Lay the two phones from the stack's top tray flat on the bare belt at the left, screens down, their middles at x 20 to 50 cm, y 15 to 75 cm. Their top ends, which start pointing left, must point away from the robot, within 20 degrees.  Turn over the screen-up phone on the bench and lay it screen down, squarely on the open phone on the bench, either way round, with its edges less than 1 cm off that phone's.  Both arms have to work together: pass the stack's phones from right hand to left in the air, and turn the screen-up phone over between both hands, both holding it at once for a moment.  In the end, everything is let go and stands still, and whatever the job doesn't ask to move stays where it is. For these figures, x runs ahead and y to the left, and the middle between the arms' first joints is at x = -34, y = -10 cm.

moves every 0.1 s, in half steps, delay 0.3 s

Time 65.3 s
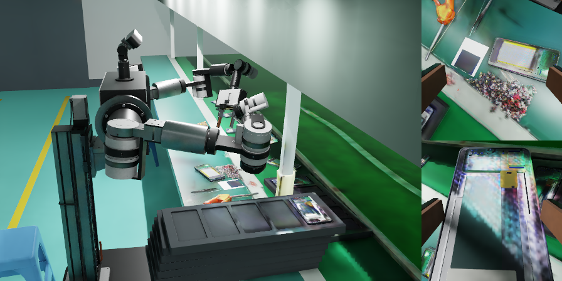C520 R555662695537560571565538434073e533629558 L518668740481586452441529575075e488631842

L537500465492546440500e506568469
L541492467492540442500e502568470
L544484474496534445500e500566470
L543478480497526449500e498560469
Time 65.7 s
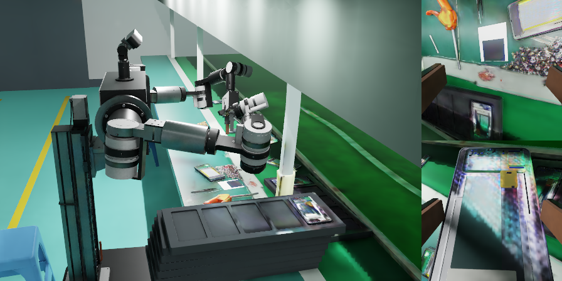C520 R555662695537560571565538434073e533629558 L525670732503587451493549587075e491645836

L540478485496520455500e495554475
L537478493497516461500e493548477
L531480496500512470500e495538479
L522486499501508480500e496526485
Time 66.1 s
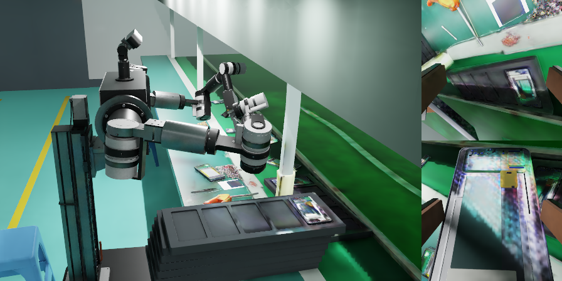C520 R555662695537560571565538434073e533629558 L535666728526580446531546583075e490657830

L512492500500504488500e497516494
L504498499e498508498
hold
hold
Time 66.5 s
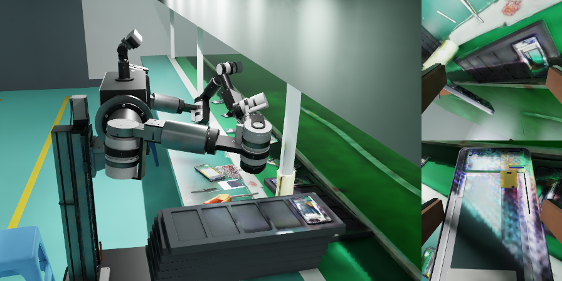C520 R555662695537560571565538434073e533629558 L540662728536575444544540581075e490663827

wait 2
L502502498503502496500e502498500
L509508495512508484500e505490497
L518514490527516469500e511480493
L524516485541524455500e516468488
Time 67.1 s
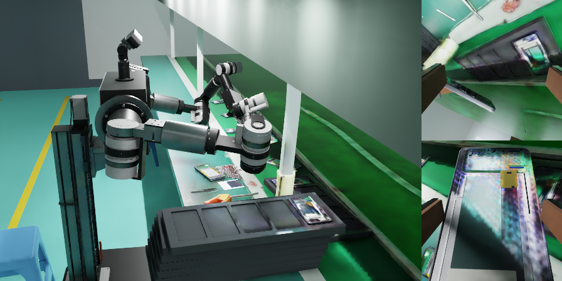C520 R555662695537560571565538434073e533629558 L540663728536574444545539580075e490663826

L531512482550530444500e518462486
L533508480557536437500e520458485
L531502478564542434500e518454484
L528492474568544433500e519452480
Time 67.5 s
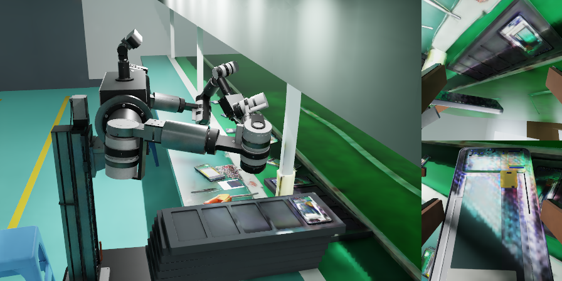C520 R555662695537560571565538434073e533629558 L546666725553574458565497576075e493658824

L523484469570544433500e519450478
L515482466567542437500e517452480
L507480465565540442500e515456482
L499480465558536448500e513460482
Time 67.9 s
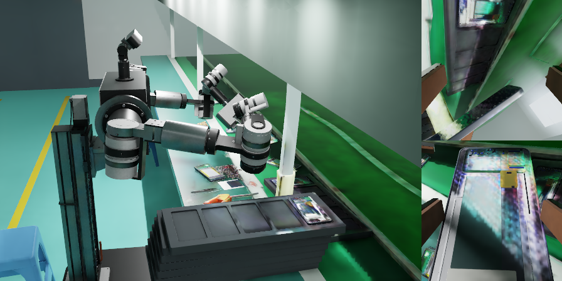C520 R555662695537560571565538434073e533629558 L552665719576558471565432533075e496648820

L494482469546528458500e508468485
L493486477535520469500e506476487
L494492485521512481500e503486492
L497498494509504495500e503494496
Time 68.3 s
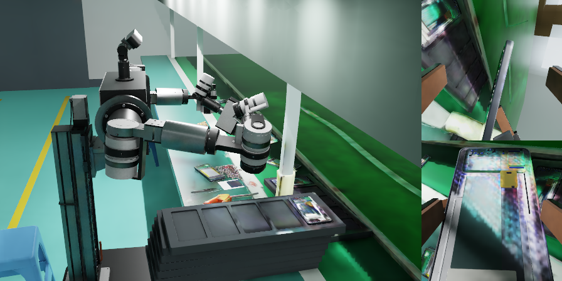C520 R555662695537560571565538434073e533629558 L553661712587538470534408483075e499640817

hold
hold
hold
hold
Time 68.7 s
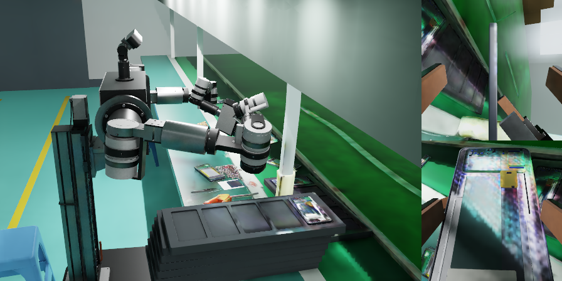C520 R555662695537560571565538434073e533629558 L552660710589534469526408473075e500638815

L519508493e500506498
L555524481e501516490
L559530482e501516490
L527516494e501508496
L504504499
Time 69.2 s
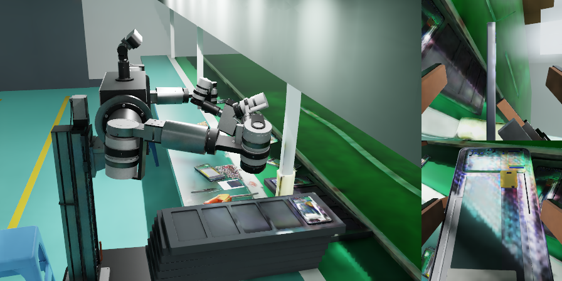C520 R555662695537560571565538434073e533629558 L558662708589534469526407473075e500639815

hold
hold
hold
L500500500500500500460
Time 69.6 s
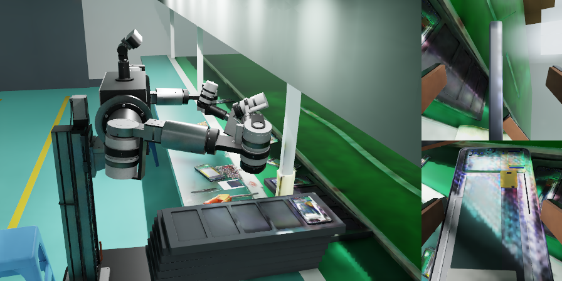C520 R555662695537560571565538434073e533629558 L561664707589534469526407473075e500640814

L500500500500500500460
L500500500500500500460
L500500500500500500461
L500500500500500500476
L500500500500500500493
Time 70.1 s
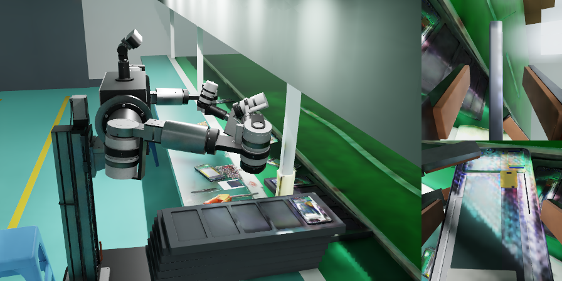C520 R555662695537560571565538434073e533629558 L561664707589534469526408473024e500640814

L500500500500500500493
L500500500500500500493
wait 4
R500500500500500500514
hold
hold
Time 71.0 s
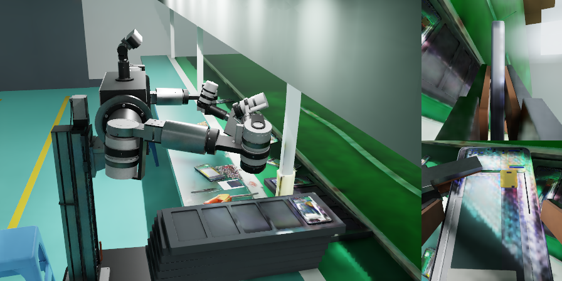C520 R555662695537560571565538434073e533629558 L561664707589534469526408473008e500640814

hold
hold
hold
R507480493
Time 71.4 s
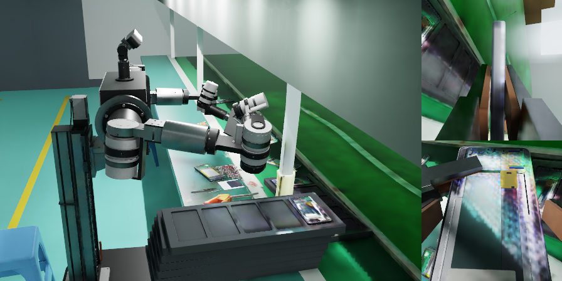C520 R555662695537560571565538434076e533629558 L561664707589534469526408473008e500640814

R512460488
R506468487
R498486488
R496492487
R496492487
R495494489
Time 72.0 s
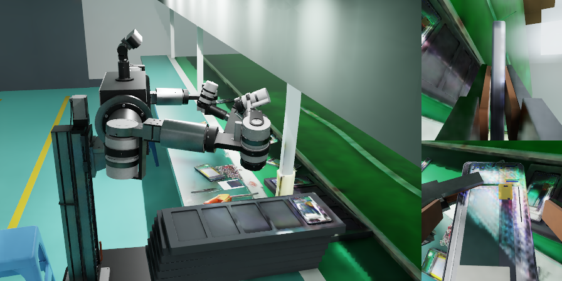C520 R556656692537560571565538434076e533626556 L561664707589534469526408473008e500640814

R497494492
R497494492
R497494492
R497496494
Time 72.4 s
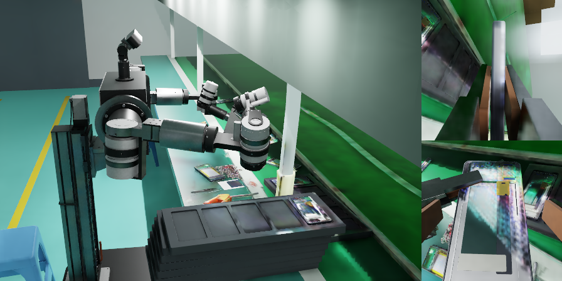C520 R555655690537560571565538434076e532625554 L561664707589534469526408473008e500640814

R497496494
R497496494
R499496496
R499498496
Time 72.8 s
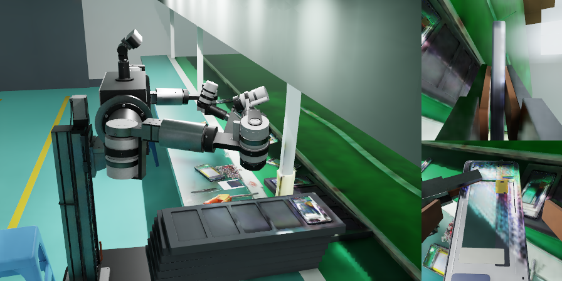C520 R554654688537560571565538434076e532624552 L561664707589534469526408473008e500640814

R499498496
R499498496
R499496496
R499496496
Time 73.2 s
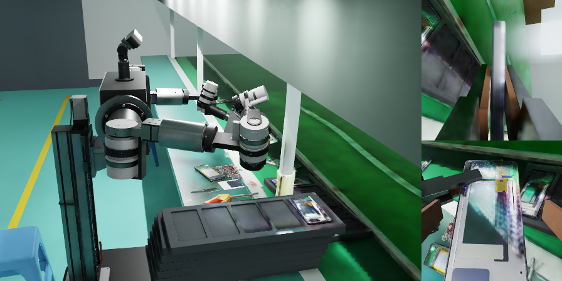C520 R554654687537560571565538434076e532624551 L561664707589534469526408473008e500640814

R499498496
R499498496
R499498496
R498498498
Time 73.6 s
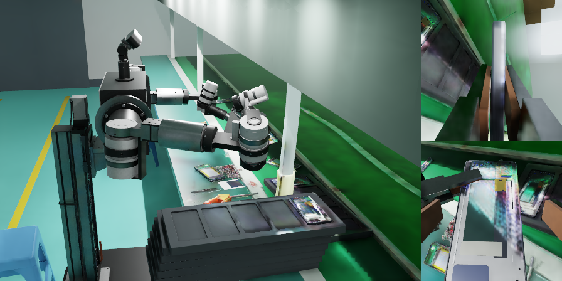C520 R553653686537560571565538434076e532624550 L561664707589534469526408473008e500640814

R496496497e497486494
R499496496e497486492
hold
hold
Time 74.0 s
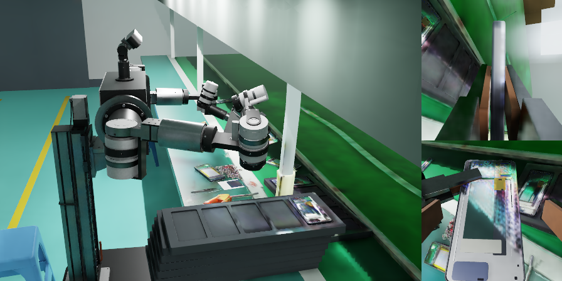C520 R553653686537560571565538434076e531623550 L561664707589534469526408473008e500640814

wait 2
L502504502e499498508
L507514509499504504493e497486522
L513526520499510510493e492466543
L517534535496510516493e485452561
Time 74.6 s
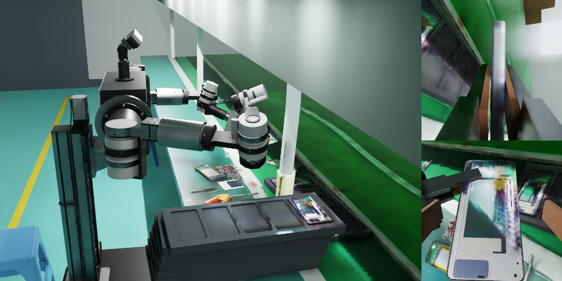C520 R553652685537560571565538434076e531622549 L561665707589535469526408473008e499639816

L519536549493508519493e480442568
L520532559489506523493e473436575
L519522569482504526493e465434578
L516508575476500525493e459436579
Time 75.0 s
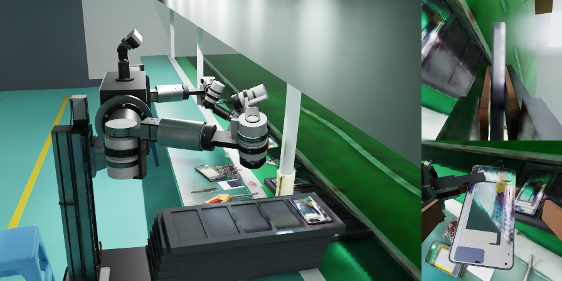C520 R553652685537560571565538434076e531622549 L563672713581543460535410473008e496631826

L518492575473496522493e455442573
L517478569471496518493e455450564
L516470561474494514493e458458553
L514472546478494511493e466470538
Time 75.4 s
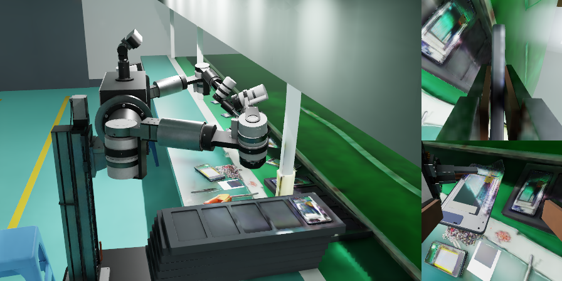C520 R553652685537560571565538434076e531622549 L566675727571550451552415489008e489618841

L508482527487496506493e481484524
L502492512e493494509
L499498504
hold
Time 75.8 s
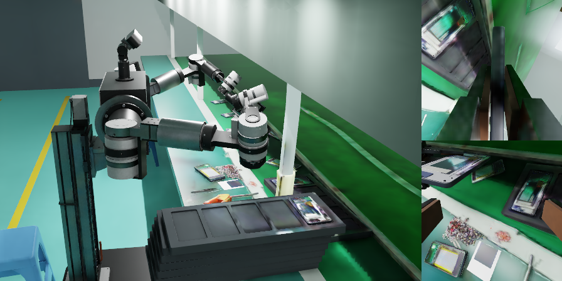C520 R553652685537560571565538434076e531622549 L569669737569548445559419504008e482611850

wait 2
L506502503500500498493e500504502
L518508513501502494493e500506502
L535518525503504492493e497504504
L549530541505506491493e499504504
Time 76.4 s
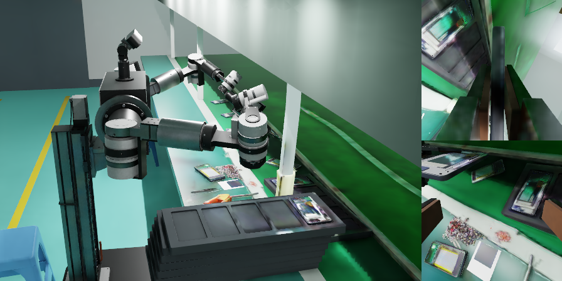C520 R553652685537560571565538434076e531622549 L569669737569547445558419504008e481611851

L557538556508506487493e497506504
L563546571510508483493e497506506
L561554585515512482493e497508506
L555562601519512480493e497510508
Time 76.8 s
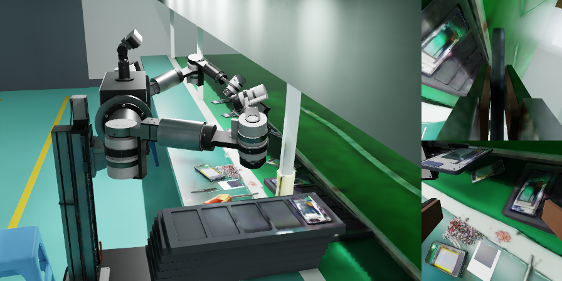C520 R553652685537560571565538434076e531622549 L579675745570543444552414498008e481612852

L545566611519514480493e495514509
L528572617521518483493e495514509
L515572625525520483493e495512509
L498572627526522486493e495512509
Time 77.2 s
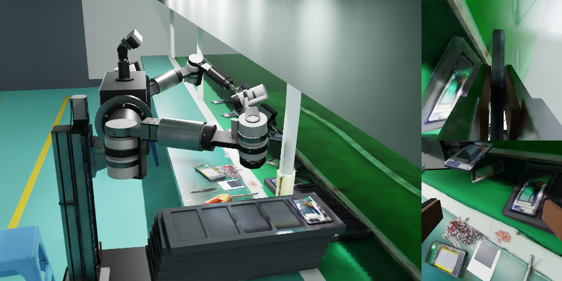C520 R553652685537560571565538434076e531622549 L591687766570540441537409483008e480614853

L485568623526522489493e495510509
L473562617523522491493e495510509
L467554608521520493493e497510508
L463548594519518497493e497510508
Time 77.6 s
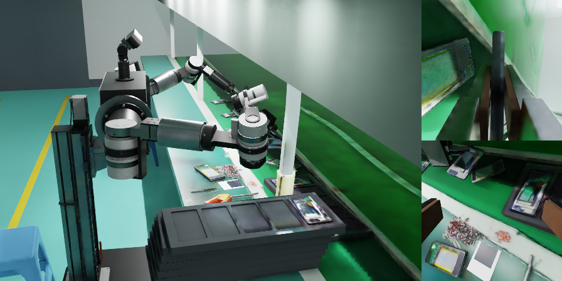C520 R553652685537560571565538434076e531622549 L591702792564544437522411460008e479616855

L465536576514516498493e497510506
L472526557510512499493e497508504
L483514534506506501493e500504502
L494506513e500502500
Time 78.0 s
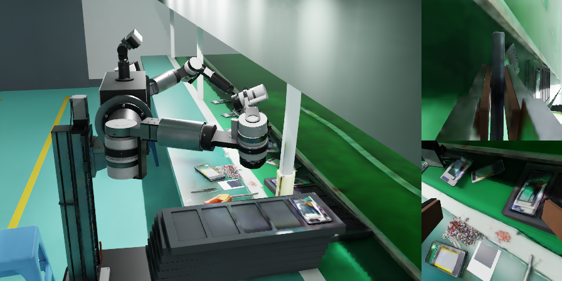C520 R553652685537560571565538434076e531622549 L583712812556550434511417446008e478618857

hold
hold
hold
hold
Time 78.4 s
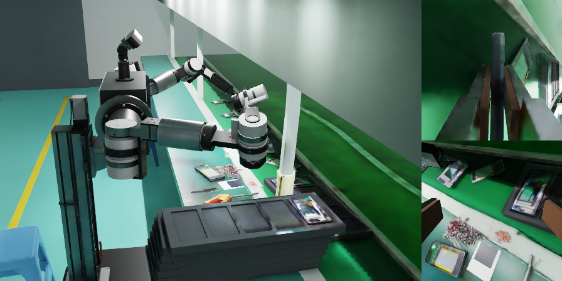C520 R553652685537560571565538434076e531622549 L581714816554552434510418444008e478619857

L500502500
L500504500
L500504500
L500504498
L500504498
L500504500e510498489
L500506500e510498489
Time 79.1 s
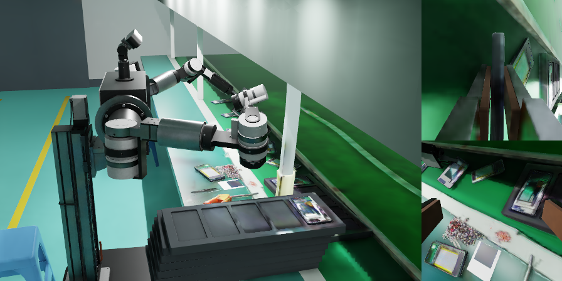C520 R553652685537560571565538434076e531622549 L581715816554552434510418444008e479619857

L502504500
L500504500
L500504500
L500504500
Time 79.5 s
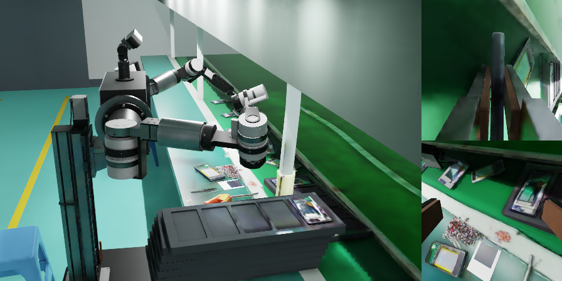C520 R553652685537560571565538434076e531622549 L581716816554552434510418444008e480619856

L500504498
L500504498
L500504500
L500504500
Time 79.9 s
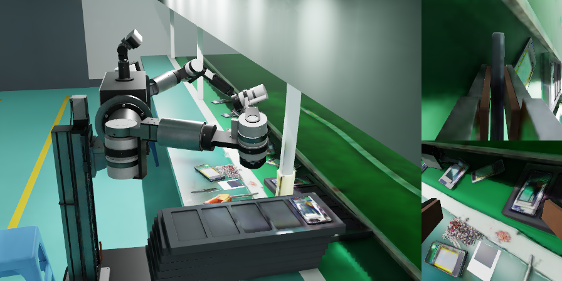C520 R553652685537560571565538434076e531622549 L581717816554552434510418444008e480620856

L500504500
L500504500
L500504498
L500500500
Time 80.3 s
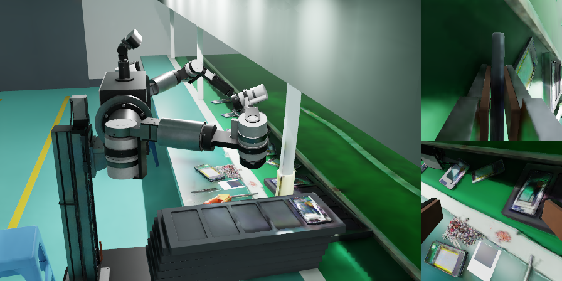C520 R553652685537560571565538434076e531622549 L581718816554552434510418444008e480620856

hold
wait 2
L500502500500500500514
L500502500500500500508
L500508502500500500510
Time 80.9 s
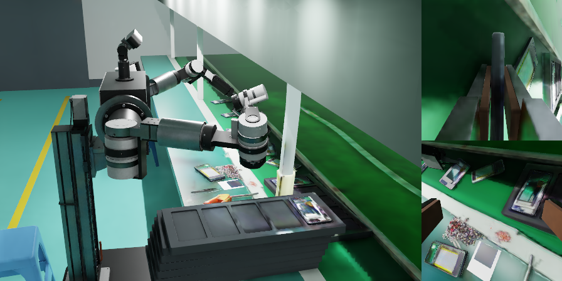C520 R553652685537560571565538434076e531622549 L581718816555552434510418444008e480621855

L499512504500500500507
L500506502500500500514
L500496500500500500511
L499490508500500500514
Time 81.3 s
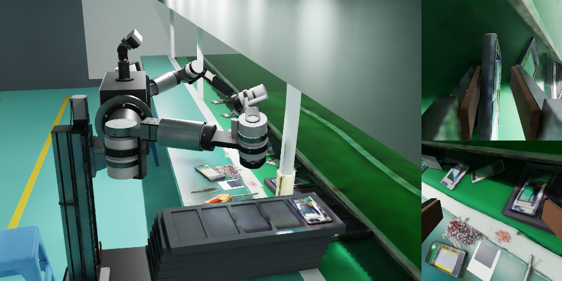C520 R553652685537560571565538434076e531622549 L581719817554552434510418444024e480621856

L498490516500500500510
L497490522500500500513
L497490524500500500510
L496494526
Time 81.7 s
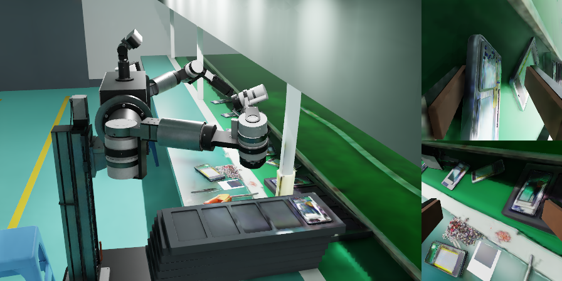C520 R553652685537560571565538434076e531622549 L580718818554552434510418444045e479621856

L496496528
L497498520
L497474518
L497448522
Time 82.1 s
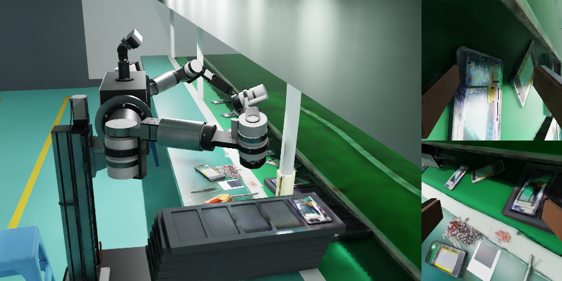C520 R553652685537560571565538434076e531622549 L579716824554552434510418444055e478620858

L499430520
L500422516
L499454508e497460495
L500488502e505484493
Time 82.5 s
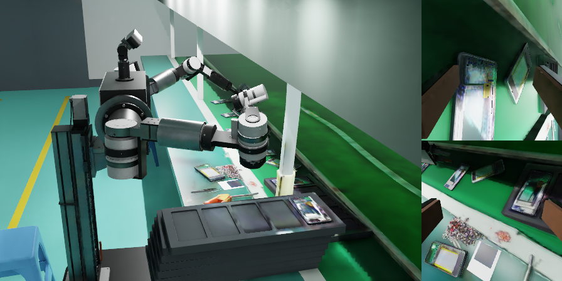C520 R553652685537560571565538434076e531622549 L579707828554552434510418444055e476615859

hold
hold
hold
hold
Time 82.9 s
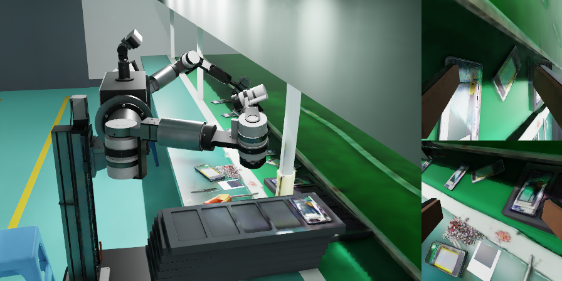C520 R553652685537560571565538434076e531622549 L578701829554552434510418444055e475609859

hold
R498502498500498498500e499500496
R495510489496496497500e497494490
R491518475490492497500e495486481
R489524462487488494500e490480470
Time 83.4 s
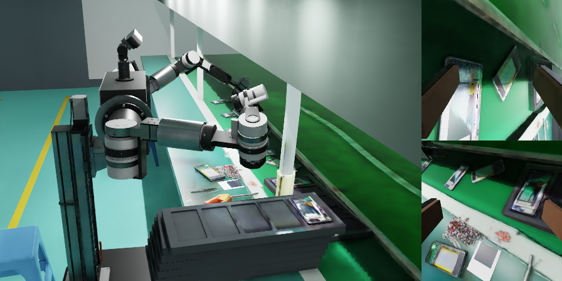C520 R553652685537559571566537435076e531621548 L578701829554552434510418444055e475609859

R487530452483486494500e487474464
R482534441479482493500e484470457
R479536430478480495500e479466449
R477538422478480495500e472464444
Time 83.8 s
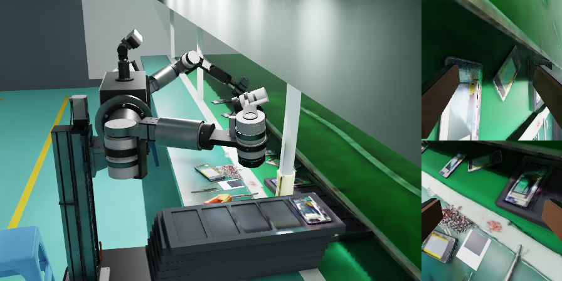C520 R550658678534565568573528437076e529617542 L578701829554552434510418444055e475609859

R473536417480478495500e468462439
R470534413482476497500e463462436
R466530408482478499500e459464436
R464526410484478500500e454466437
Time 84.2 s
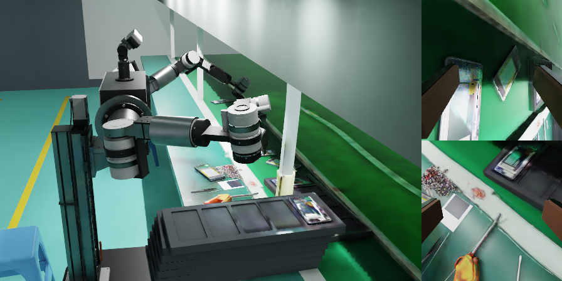C520 R544666662525574562584516447075e523610531 L578701829554552434510418444055e475609859

R462520414490478501500e450468436
R459516418494480503500e446470436
R460512424495482503500e446474440
R461506432498484502500e445480444
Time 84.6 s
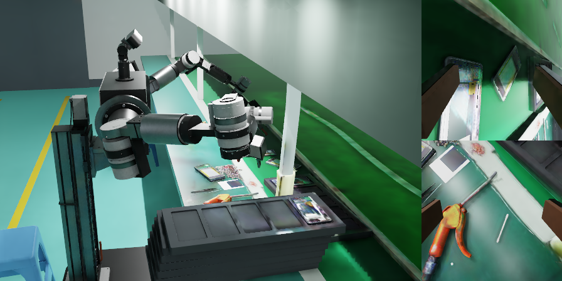C520 R536672643514581557592510462075e513603517 L578701829554552434510418444055e475609859

R460502440502486502500e445484448
R463498448504486503500e446488452
R468496455506488503500e451490459
R470494466508492503500e455494463
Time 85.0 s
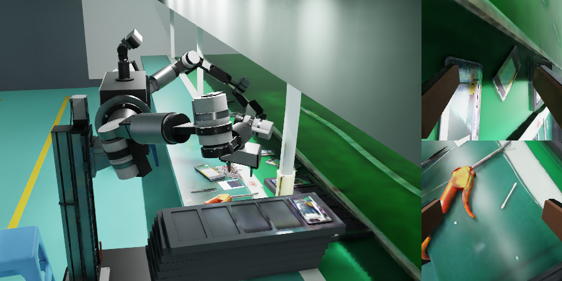C520 R527673628505582557596512475075e502598505 L578701829554552434510418444055e475609859

R476494472506494501500e462496470
R481494479506494501500e469498477
R488496486504496501500e478500483
R493498491e487500490
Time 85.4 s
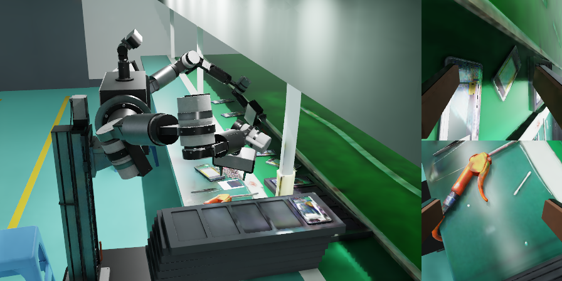C520 R520672620499579561597514483075e493597497 L578701829554552434510418444055e475609859

R497500495e495500495
R500500500
hold
hold
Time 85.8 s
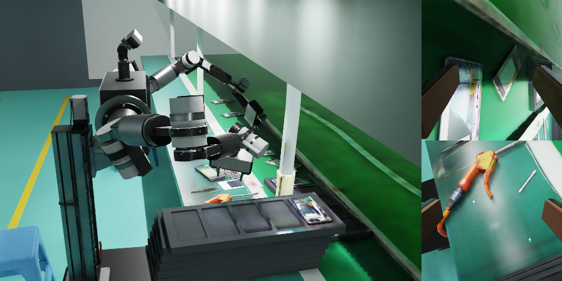C520 R518672618498578563598515485075e489597495 L578701829554552434510418444055e475609859

hold
R506500499e500506498
R527498494501496496500e506510501
R554494487499492492500e512514504
R577492483497492490500e519520507
R594490477498490488500e523528509
R606488466498488488500e527532510
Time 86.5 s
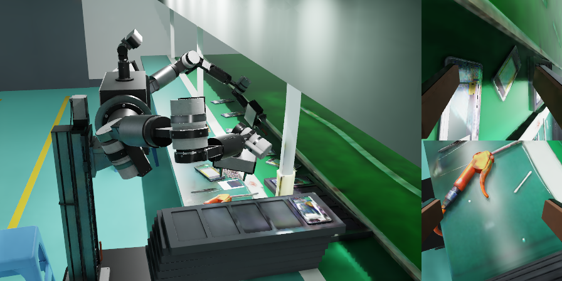C520 R525671616499578562599511488075e491599495 L578701829554552434510418444055e475609859

R611488455497488490500e529538512
R612488447499486490500e529542512
R608490438501484492500e528546514
R599494429503486494500e526548514
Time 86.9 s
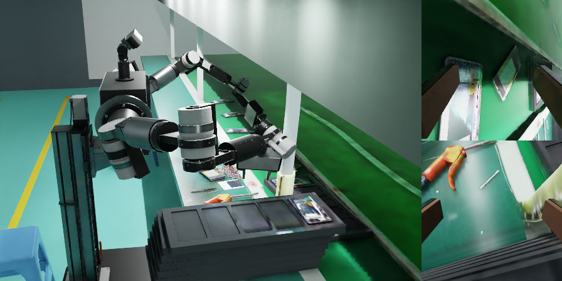C520 R547669609500580560600502497075e496606497 L578701829554552434510418444055e475609859

R587500423507486495500e523550511
R572504419510486497500e521550511
R558508419512488500500e517550510
R543512423512488500500e515548510
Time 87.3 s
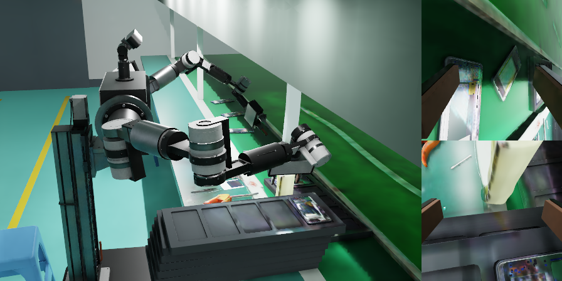C520 R568667593497579562599496510075e501615500 L578701829554552434510418444055e475609859

R530516429514490500500e511542510
R521516438514492500500e507536507
R511514449512494500500e507530507
R507510465510496501500e503524505
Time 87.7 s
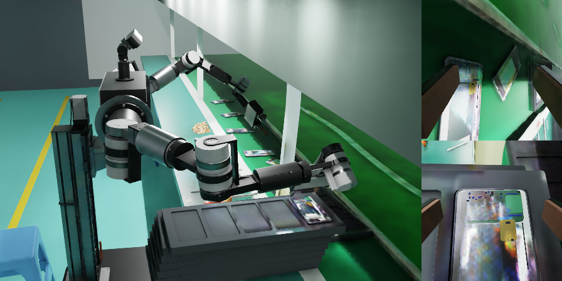C520 R578669576491572569598494519075e505625502 L578701829554552434510418444055e475609859

R503506478506498501500e503514505
R501502494e500504500
hold
hold
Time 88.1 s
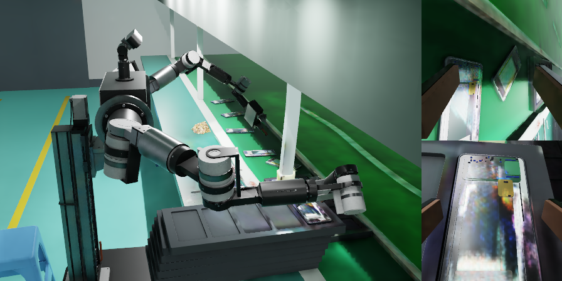C520 R579671568488567573597493522075e506630503 L578701829554552434510418444055e475609859

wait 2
R498504500e498502498
R494510501e495504495
R494512503e493506493
R496506501e496502497
